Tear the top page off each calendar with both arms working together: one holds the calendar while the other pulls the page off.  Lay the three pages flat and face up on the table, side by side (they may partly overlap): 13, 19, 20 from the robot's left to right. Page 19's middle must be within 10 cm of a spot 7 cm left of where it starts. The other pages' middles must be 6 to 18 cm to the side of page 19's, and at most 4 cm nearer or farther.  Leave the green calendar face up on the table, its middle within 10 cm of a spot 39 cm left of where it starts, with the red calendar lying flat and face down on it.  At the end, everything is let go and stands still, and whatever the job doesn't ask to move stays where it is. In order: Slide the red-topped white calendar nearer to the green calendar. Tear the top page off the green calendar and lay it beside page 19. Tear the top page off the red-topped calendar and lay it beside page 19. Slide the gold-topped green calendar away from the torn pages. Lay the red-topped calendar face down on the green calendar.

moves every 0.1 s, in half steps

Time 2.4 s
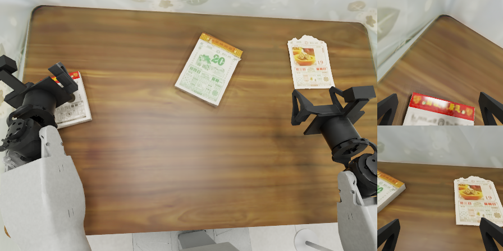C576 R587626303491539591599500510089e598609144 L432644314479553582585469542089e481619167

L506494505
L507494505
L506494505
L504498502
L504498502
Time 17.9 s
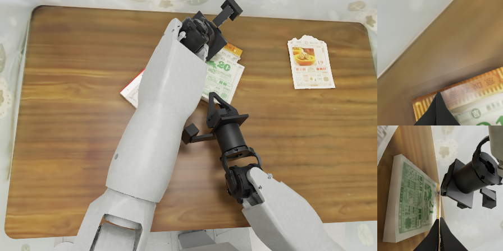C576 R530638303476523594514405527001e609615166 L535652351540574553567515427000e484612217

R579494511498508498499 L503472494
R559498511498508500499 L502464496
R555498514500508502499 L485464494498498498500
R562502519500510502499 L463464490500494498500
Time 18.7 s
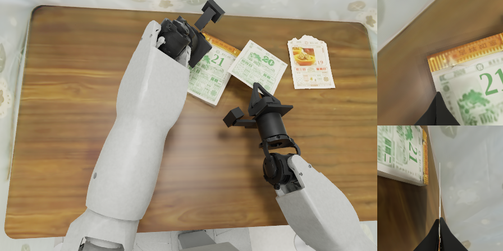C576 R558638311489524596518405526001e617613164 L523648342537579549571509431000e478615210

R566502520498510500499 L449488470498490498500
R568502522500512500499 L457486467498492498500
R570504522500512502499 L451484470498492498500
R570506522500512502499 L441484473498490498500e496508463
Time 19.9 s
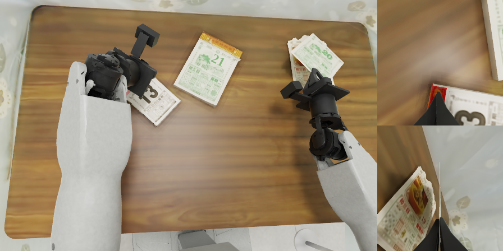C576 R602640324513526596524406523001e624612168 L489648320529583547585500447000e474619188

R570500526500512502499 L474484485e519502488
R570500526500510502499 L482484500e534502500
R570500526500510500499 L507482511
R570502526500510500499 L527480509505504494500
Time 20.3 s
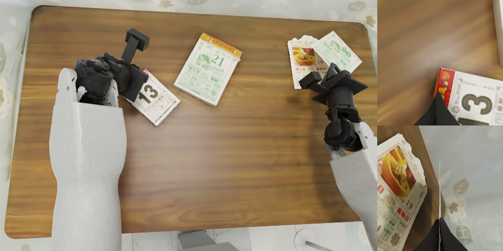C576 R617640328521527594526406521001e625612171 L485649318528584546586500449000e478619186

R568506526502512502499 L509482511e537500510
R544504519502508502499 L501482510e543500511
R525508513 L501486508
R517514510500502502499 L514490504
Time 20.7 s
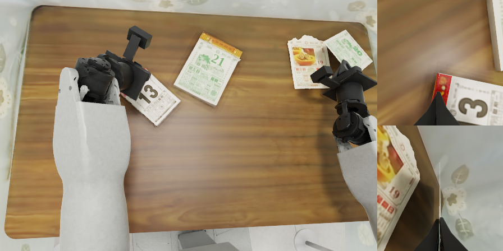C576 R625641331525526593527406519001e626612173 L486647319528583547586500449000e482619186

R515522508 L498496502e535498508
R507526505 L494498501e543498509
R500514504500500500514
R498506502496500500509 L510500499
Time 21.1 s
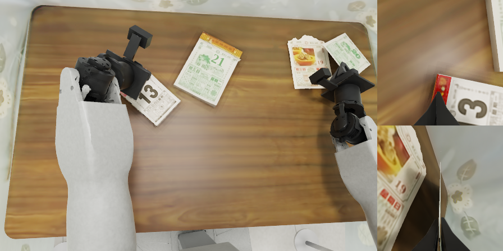C576 R627646331526528592527406520007e626613175 L486647319529583548586500448000e487619187

R494508497484496500511 L496502500
R493512493472494499500 L492502499e531498508
R497506492468494494509 L496500500e535498508
R499506492467494492507 L506500501
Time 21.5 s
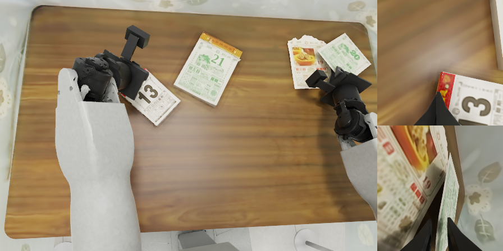C576 R625651328524547585525413541019e632610176 L485647319528583548586500449000e490619188

R495506493464494494509 L506500499
R494504495464494494506 L496502500
R499498494474494495507 L496500500
R499494492484496496500 L494500499e519498506
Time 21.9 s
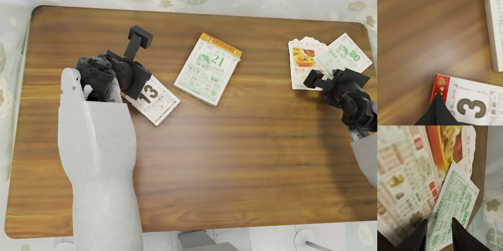C576 R623653326522564574521423560027e642607182 L486647319529583547586500448000e490619188

R499498492490498499500 Le521498506
R491502489494498499500e487506492 L504500500
R493498489e476512483 L504500500
R491498487
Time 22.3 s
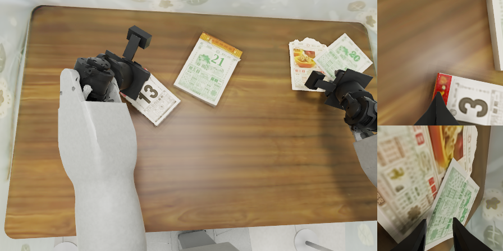C576 R623652324523566571519425563029e641607181 L485647319528583548586500449000e493619188

R490504483
R492502483
R495500491e481508486
Re483508492
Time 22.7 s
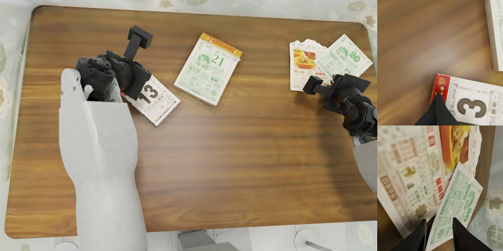C576 R623652321523566571519425564029e640607179 L486647319529583547586500448000e493619188

hold
R494502499
hold
hold
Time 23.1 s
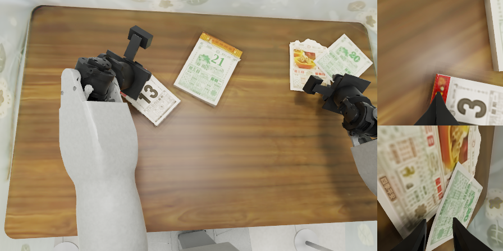C576 R622653321523566571519425564029e639607178 L486647319529583547586500448000e493619188

R490466481
R480430460500498502500
R458438459506492501500
R447466470508488499500e484502462
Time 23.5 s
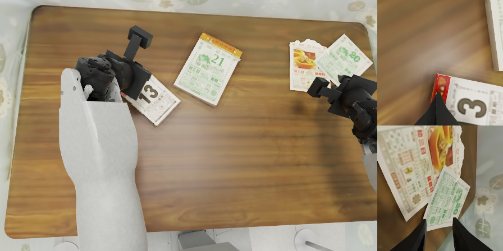C576 R617642316520565573518424563029e642605174 L486647319529583547586500448000e493619188

R446494476504488500500e469510468
R430504474502486502500
R430500480506484501500
R432496482508484501500
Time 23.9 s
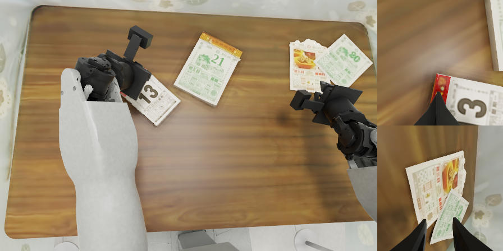C576 R603642311511563577511422562029e637607169 L486647319529583547586500448000e493619188

R434498482508486501500
R428498482506484501500
R428498480506484501500
R432496482508484501500e483504486
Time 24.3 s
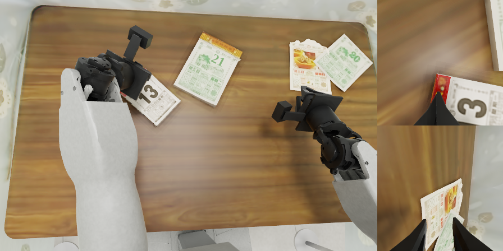C576 R590642308503560580505420559029e636607166 L486647319529583547586500448000e493619188

R432498482508484501500e483504488
R428500480506484501500
R428498482506484501500
R431494484508484501500
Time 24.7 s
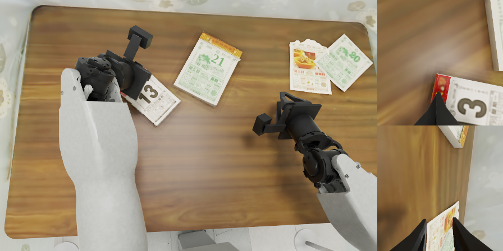C576 R574642303492555583498417555029e633607164 L486647319529583547586500448000e493619188

R431496484508484501500
R429496486508484501500
R429494488508484501500
R431494488508484501500
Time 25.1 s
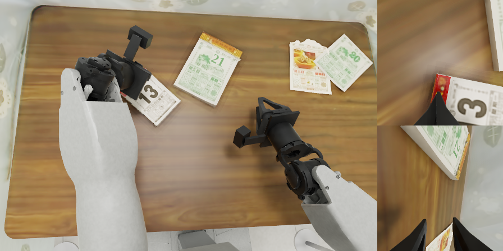C576 R561642299483552584493414551029e632608164 L486647319529583547586500448000e493619188

R433496486508486501500
R431496486508486501500
R429496486508484501500
R429496488508484501500
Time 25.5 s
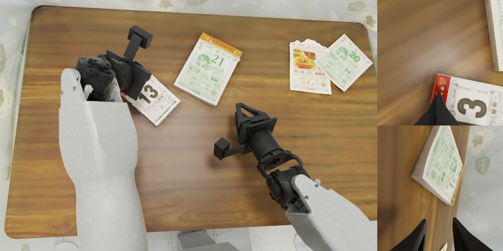C576 R547642295473547584488412546029e629609165 L486647319529583547586500448000e493619188

R431496488508484499500
R433496488508484501500
R431500490508484501500
R431504490506486501500
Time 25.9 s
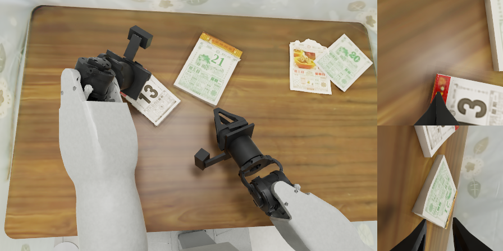C576 R531642292462543582483410539029e626611167 L486647319529583547586500448000e493619188

R438506493504488500500
R442508495504488500500
R446512498504488500500
R452514499502488500500
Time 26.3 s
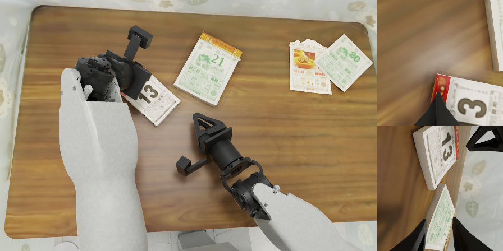C576 R520645289455542579480409536029e622613170 L486647319529583547586500448000e493619188

R470506501502494500500
R477504503502496500500
R476506501502494500500
R474508501
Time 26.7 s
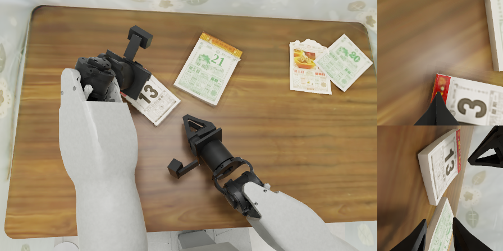C576 R515647289452541577478409535029e620614172 L486647319529583547586500448000e493619188

R478504502500496500500
R482502502
R484502502502496500500
R486504502
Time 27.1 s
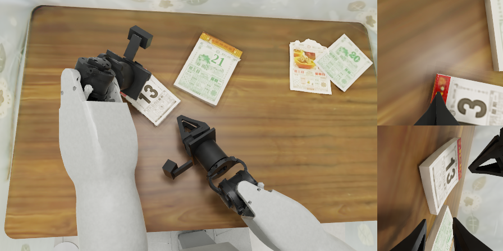C576 R512648289450541576478409535029e618615173 L486647319529583547586500448000e493619188

R484504500502496500500
R486502500
R492500501
R496498504
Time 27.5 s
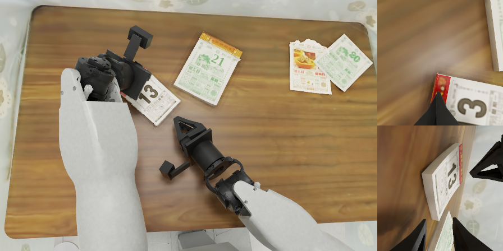C576 R510649289449541576477409534029e617615174 L486647319529583547586500448000e493619188

R498496504
R498496504
R498496502
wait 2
R491506509 L498518504
R486516519500498500500 L495536507
R483520524 L496540502
R485518524500498500500 L498530496
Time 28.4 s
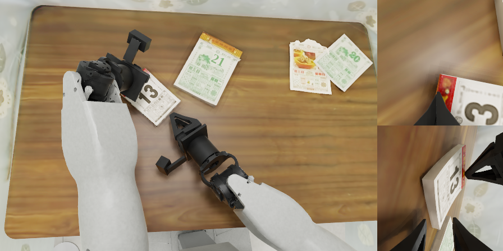C576 R507652292448541575476409533029e614616177 L485652320529583548585500448000e494619189

R485514524 L499526492
R485512522 L497530490
R483504522 L497528488
R481500522 L497524488e487502488
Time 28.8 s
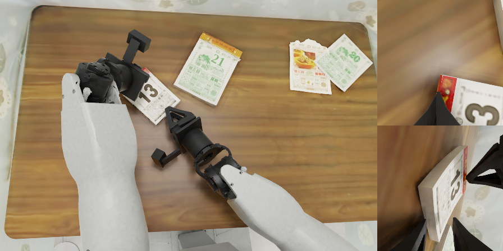C576 R504653297448540575476408533029e611617181 L485652321530581550585501448000e495619189

R488482515 L497524488e483502490
R495464506 L498526484494500501500
R498448504 L498524482492500501500
R497444506 L498524484492500499500
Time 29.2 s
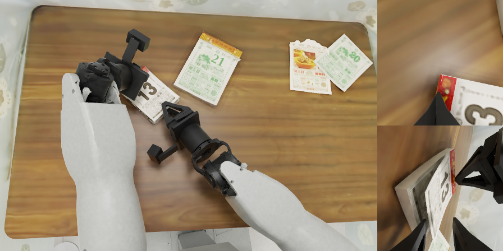C576 R502647297447541574477409533029e610618182 L485652321529581551585502448000e493619188

R506472499500500500511 L498522484494500499500
R511494493500500500511 L500522486
R515510490500500498521 L502522486
R516512486498500498516 L502522486
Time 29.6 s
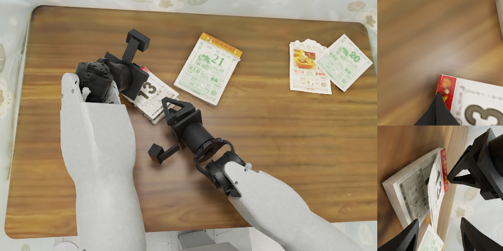C576 R503644297447540574476409533050e611618182 L485652321529581550585502448000e493619188

R502508500 L500520486
R490504517500502500495 L500520486
R485502526500502500489 L500522486
R481498528502500500491 L500520486
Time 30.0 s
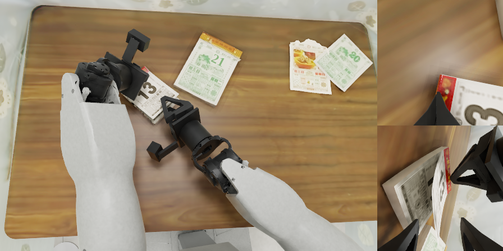C576 R502646299447541574476409533046e610618183 L485652321529581550585502448000e493619188

R488498519506498497480 L500520486
R493504509509498495482 L500522486
R496506504511498493475 L500520486
R498510502513498493484 L500520486
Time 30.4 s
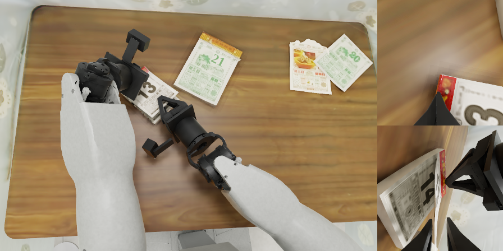C576 R500645301447538576473408527016e608618186 L485652321529581550585502448000e493619188

R500508502507498495484 L500520486
R506504503502500498493 L500520486
R507500505 L500520486
R506500503 L500520486
R506500503 L500522486
R506502503 L500520486
R506502503 L500520486
R515496492 L500520486
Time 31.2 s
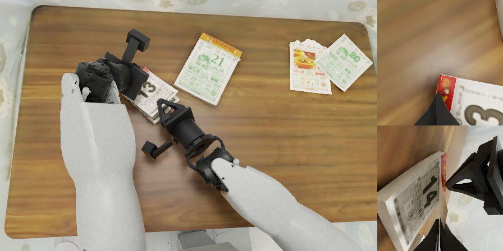C576 R499646301446536576471407524001e609618186 L485652321530581550585502447000e493619188

R522490484 L499520488
R524488483 L497522488
R514492485 L493522489496496504500
R510500487 L493520489496498504500
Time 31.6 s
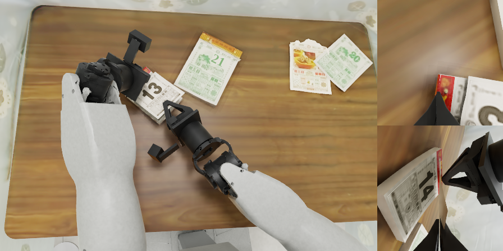C576 R503643299447535577472407523002e613617184 L486652320531581549585500447000e493619188

R510500487 L493522489496498504500e491502491
R510498485 L493520489
R512498485 L491520489
R510498487 L491520489
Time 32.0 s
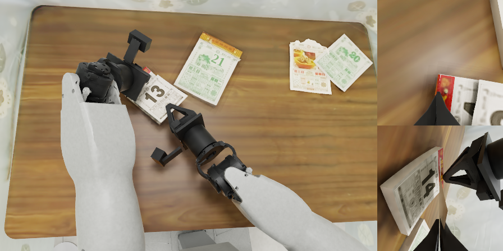C576 R504643296447535577472407523002e615617183 L486652320531581549585500447000e492619188

R510496487 L491520489
R507498491 L491520489
R503500494 L491520489
R500502496 L491520489
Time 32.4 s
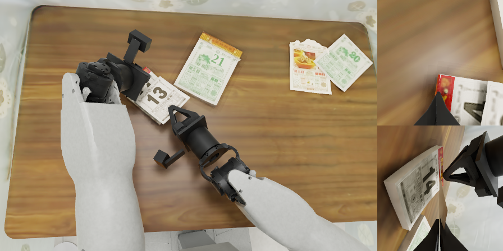C576 R506642295447535577471407523002e617616181 L486652320531581549585500447000e492619188

R498502496 L491522489
R498502496 L493520489
R500502498 L493520489
L491520489
L491520489
L491520489
L493520489
L493520489
L491520489
L491522489
L491520489
R528498497 L493520489
R559494493 L493522489
R559498493 L491520489
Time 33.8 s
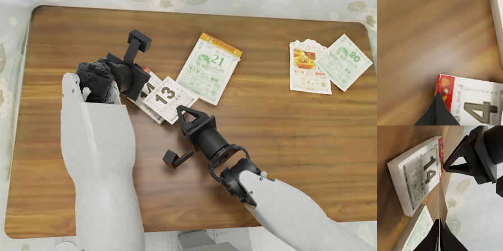C576 R513641295447535577472407523002e621615180 L486652320531581549585500447000e492619188

R559502493 L491522489
R561498491 L493526489
R551492492 L493526489
R561496497 L502526466502500502500
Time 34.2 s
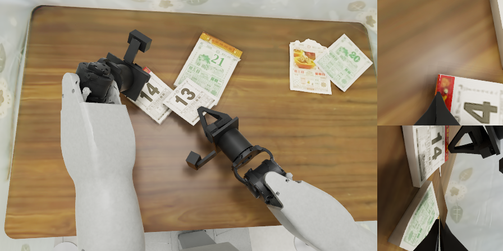C576 R523640294447535577472407523002e630612177 L486652320531581549585500447000e492619188

R566494501498500498499 L508528445506504503500
R556490500 L511528437504506502500
R552496502500506500499 L520530428504508500500e493502419
R550498504500512500499 L527530421506508499500e488498408
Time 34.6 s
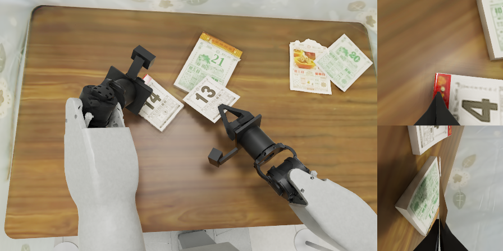C576 R536639296451536579471407525002e638607175 L488652312531576557582508444000e493619176

R546502503500518500499 L534530415504510498500
R542502503500520502499 L539530422502508500500
R540502504502522502499 L551528437500506500500
R538502504502522502499 L563528445498506500500e491492441
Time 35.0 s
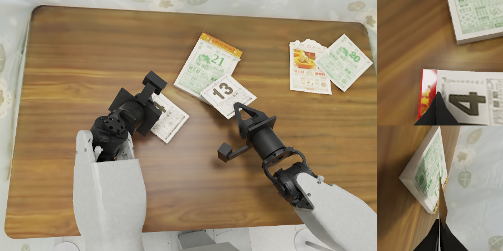C576 R546639298463536586476407528002e638607170 L494653303532573561580514442000e494618163

R536502504500520500499 L572526452498508498500e484494450
R538500506500522500499 L571522456498510498500
R539500508502522500499 L537494476
R538502506502522502499 L529466489492502497500e482502502
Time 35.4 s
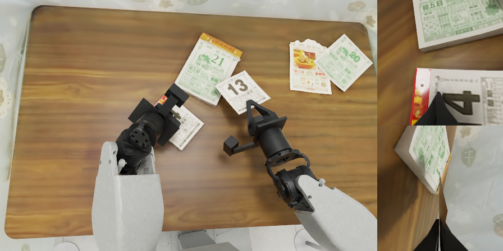C576 R554639299477535591481407531002e635607166 L505653297534573559578513439000e493617157

R538504504500520502499 L532454516494506497500e470508531
R538502506500522500499 L531442544504512500500
R536502506500520500499 L532450570508514501500
R532502506502518502499 L540468575506514501500
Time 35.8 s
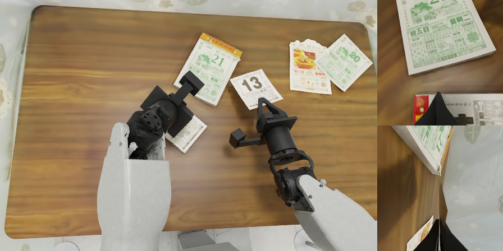C576 R561638301489534593485407532002e632608163 L512648301539574555574511433000e489619163

R524504505500514500499 L538482559504512500500
R524504503500514500499 L538484557504514498500
R528502505500516500499 L541486561502516498500
R526502505500514500499 L533482560504512500500
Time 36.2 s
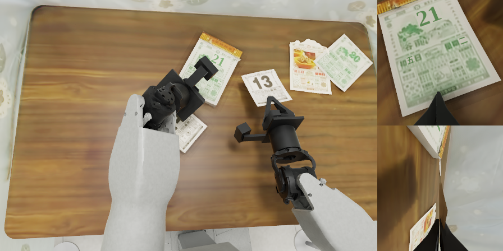C576 R568638302500534594490406534002e628609161 L521650312544576548566509426000e488620178

R524502505500514500499e458508477 L539472565508512501500
R530502505502516500499e447510472 L545476565506516499500
R520506500500514502499 L540486553502514498500
R514508500500512502499 L540478559504512498500
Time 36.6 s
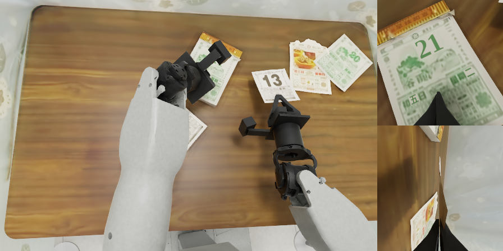C576 R573639303510533594494406534002e620610158 L528649321548576544559509420000e488619190

R524504505500514500499e455508485 L542476559506514499500
R528502505500514500499e446508482 L542478557506514499500e488488569
R506504501500508504499 L526476539506508499500e483492546
R496506498500504502499 L514478534504506498500
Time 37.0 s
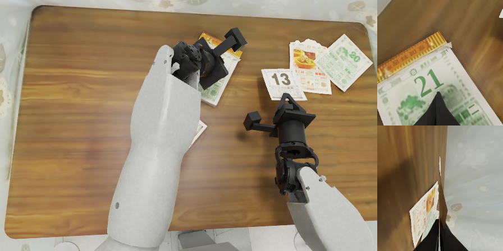C576 R578639304517533593497406534002e613611155 L537648328553575540552509415000e488617200

R508504501500506500499 L508486533504506500500
R512502501500506500499e457504487 L515486532504506500500
R512500503500506500499e449504484 L517478532504506498500
R500504498 L517478526504506498500
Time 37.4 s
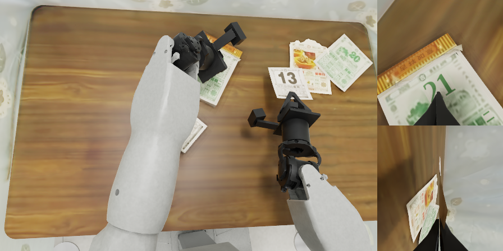C576 R582638305522532592497406533002e608612154 L537649332552576539550509414000e487616204

R494506497500502502499 L515478524504504498500e485494526
R504504500e475502493 L516480520504504496500e483494524
R506502503500504500499e467502492 L512482521504504498500
R502502500 L501486524
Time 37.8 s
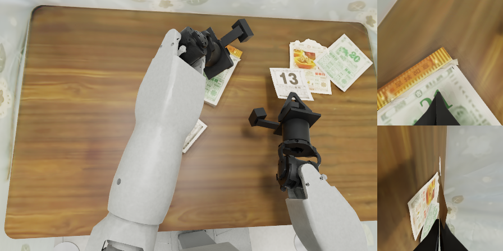C576 R583639305524532592498406534002e604612152 L541648333555575536547508412000e486615208

R494502499 L502484520
L502482514
Re486500498 L501482512e489498509
Re486500498 L501484510e489498509
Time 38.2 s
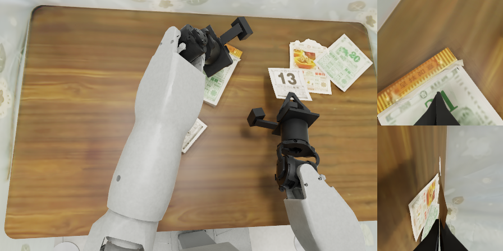C576 R582639305523532592499406534002e602612152 L541648335554575537547508412000e486615209

L501482510
L499486508
L502492504
L502496502
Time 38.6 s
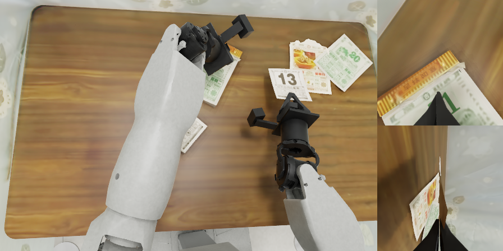C576 R582639305524533591499406534002e601612152 L541647336555575537547509412000e485615210

hold
hold
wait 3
L498520500
L496540500
